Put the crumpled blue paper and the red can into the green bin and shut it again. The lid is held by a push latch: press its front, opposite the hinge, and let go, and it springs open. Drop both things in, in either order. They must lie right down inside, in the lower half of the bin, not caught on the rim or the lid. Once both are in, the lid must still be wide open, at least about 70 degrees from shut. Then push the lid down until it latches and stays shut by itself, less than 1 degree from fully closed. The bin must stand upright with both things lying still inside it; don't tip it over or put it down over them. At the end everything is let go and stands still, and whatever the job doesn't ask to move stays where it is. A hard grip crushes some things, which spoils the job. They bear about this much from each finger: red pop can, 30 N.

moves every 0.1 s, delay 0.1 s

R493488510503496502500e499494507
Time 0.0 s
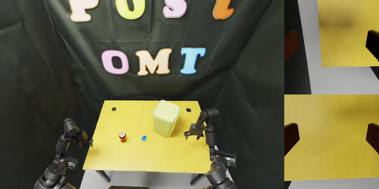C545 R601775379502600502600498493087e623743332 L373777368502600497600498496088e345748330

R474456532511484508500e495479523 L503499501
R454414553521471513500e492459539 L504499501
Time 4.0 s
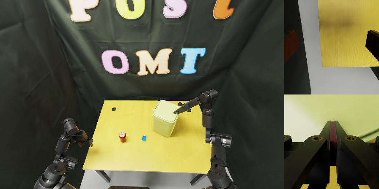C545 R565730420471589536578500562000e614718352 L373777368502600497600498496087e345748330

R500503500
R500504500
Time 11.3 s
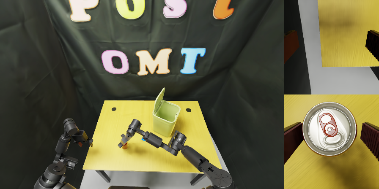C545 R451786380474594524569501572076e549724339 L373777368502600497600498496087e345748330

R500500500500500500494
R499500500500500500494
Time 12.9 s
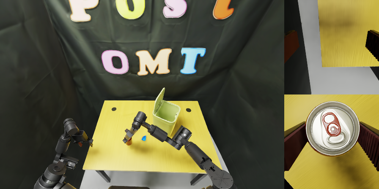C545 R466766382474594521566501576063e558717348 L373777368502600497600498496087e345748330

R537459512
R537460512500498499500
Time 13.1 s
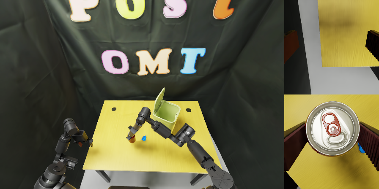C545 R474757384475595520564501577063e563713351 L373777368502600497600498496087e345748330

R537459511500497499500
R537459511499498500500
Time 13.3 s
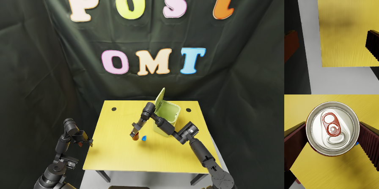C545 R479751385475595519563500578063e566710353 L373777368502600497600498496087e345748330

R537460512500498500500
R538460512500498500500
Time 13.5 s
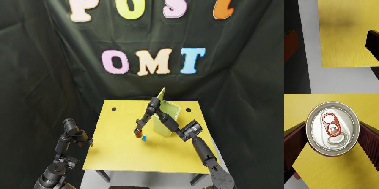C545 R487743387475595518561501579063e570706356 L373777368502600497600498496087e345748330

R538460511499498499500
R538459511499498499500
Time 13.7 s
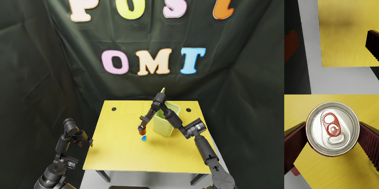C545 R497732389475595517559501581063e575700358 L373777368502600497600498496087e345748330

R537459511500498500500
R537460511500498500500
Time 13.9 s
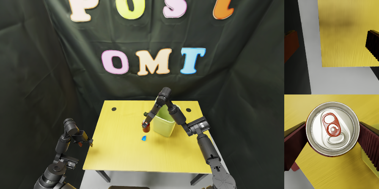C545 R505724391475595517557501582063e579695360 L373777368502600497600498496087e345748330

R538460510499498499500
R537459510499498499500
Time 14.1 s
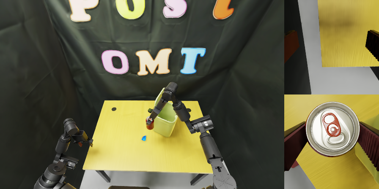C545 R511718392476596516556501583063e582691361 L373777368502600497600498496087e345748330

R521476507
R506493503
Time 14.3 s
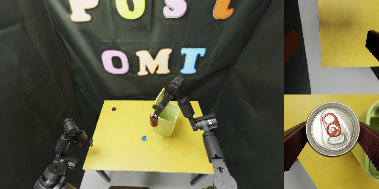C545 R518710394476596515555501584063e585686361 L373777368502600497600498496087e345748330

hold
hold
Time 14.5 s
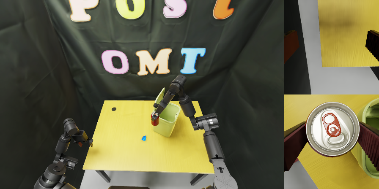C545 R519709394476596515555501584063e586685361 L373777368502600497600498496087e345748330

R524498534502512502500e519501501
R578495593506534505500e552501501
R599494600508538505500e559500499
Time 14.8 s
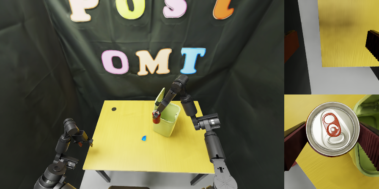C545 R527709405476595521566500576063e591685361 L373777368502600497600498496087e345748330

R560497550504520502500e532500498
R516500511501505500500
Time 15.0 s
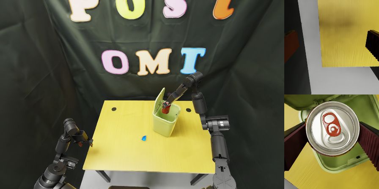C545 R548707423480593531583499556063e602685361 L373777368502600497600498496087e345748330

hold
hold
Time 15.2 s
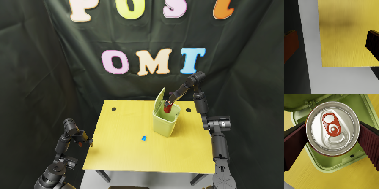C545 R548707423480593531583499556063e603685361 L373777368502600497600498496087e345748330

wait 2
R500500500500500500522
R500500500500500500522
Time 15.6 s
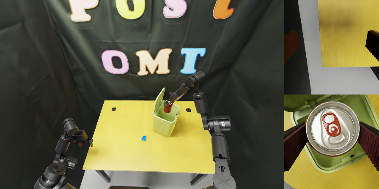C545 R548707423480593532583499556067e603685361 L373777368502600497600498496087e345748330

R500500500500500500517
R500500500500500500506
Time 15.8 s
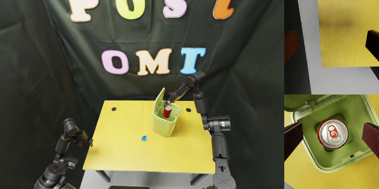C545 R548707423480593532583499556081e603685361 L373777368502600497600498496087e345748330

hold
hold
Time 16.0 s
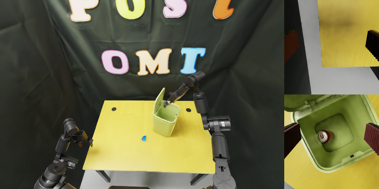C545 R548707423480593532583499556084e603685361 L373777368502600497600498496087e345748330

hold
hold
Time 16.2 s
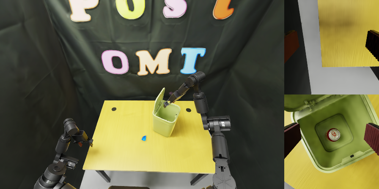C545 R548707423480593532583499556084e603685361 L373777368502600497600498496087e345748330

hold
hold
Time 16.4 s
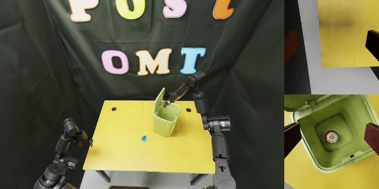C545 R548707423480593532583499556084e603685361 L373777368502600497600498496087e345748330

hold
hold
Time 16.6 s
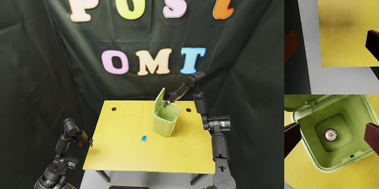C545 R548707423480593532583499556084e603685361 L373777368502600497600498496087e345748330

hold
hold
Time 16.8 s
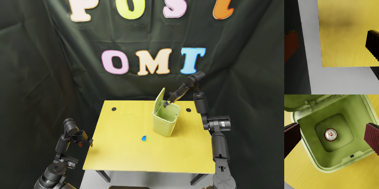C545 R548707423480593532583499556084e603685361 L373777368502600497600498496087e345748330

hold
hold
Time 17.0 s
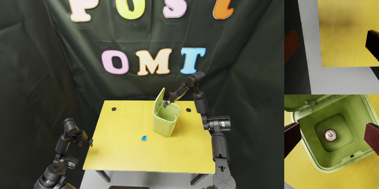C545 R548707423480593532583499556084e603685361 L373777368502600497600498496087e345748330

R495504497e497502500
R483516489498502499500e488510501
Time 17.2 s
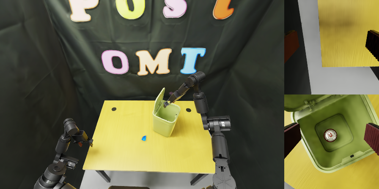C545 R548708423480593532583499555084e602686361 L373777368502600497600498496087e345748330

R470530478496504497500e478519501
R459540468496505497500e471526499
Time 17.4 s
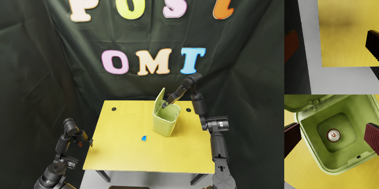C545 R543711420482593531585499553084e599688361 L373777368502600497600498496087e345748330

R454543460497505497500e468532497
R454542456498504498500e466533494
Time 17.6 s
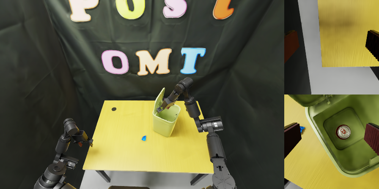C545 R534720414485595529588499548084e593693361 L373777368502600497600498496087e345748330

R458536457498503499500e469530493
R467527464499502500500e475523493
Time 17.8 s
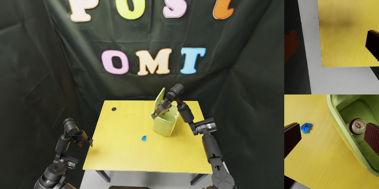C545 R525728405487595528590499545084e587700360 L373777368502600497600498496087e345748330

R479516476499501500500e484515495
R492506490e493506498
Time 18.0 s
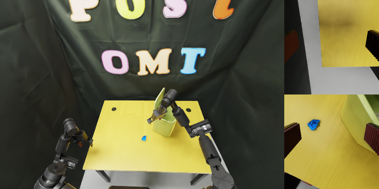C545 R517734397488596527590500543084e582704359 L373777368502600497600498496087e345748330

R498502498
hold
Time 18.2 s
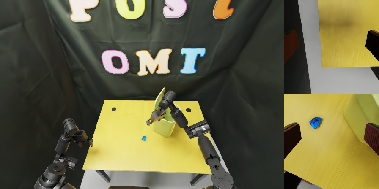C545 R517735397488596526590499543084e581705359 L373777368502600497600498496087e345748330

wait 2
R496508501500503500500e498505498
R485530505498510501500e491516494
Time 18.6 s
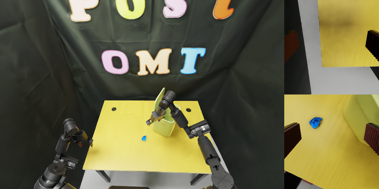C545 R517735397488596527591499542084e580706358 L373777368502600497600498496087e345748330

R473559507495517502500e483529488
R466583505494522501500e478538481
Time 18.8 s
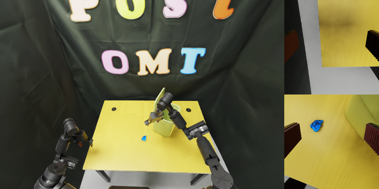C545 R513743399489596526595502532084e578710357 L373777368502600497600498496087e345748330

R466598500496524499500e474543475
R471602493498523498500e474543471
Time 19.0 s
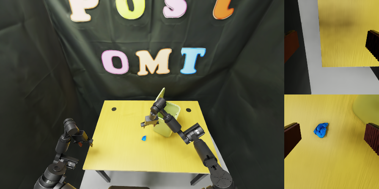C545 R504766401494597524600504509084e572720351 L373777368502600497600498496087e345748330

R477594487499519498500e478538471
R483575485500513498500e482528475
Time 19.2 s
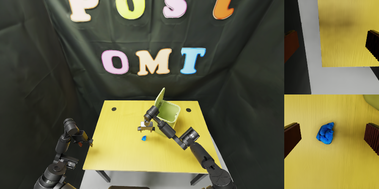C545 R501782400498597524600503496084e568726347 L373777368502600497600498496087e345748330

R490546488501507498500e489517483
R496518493e495506493
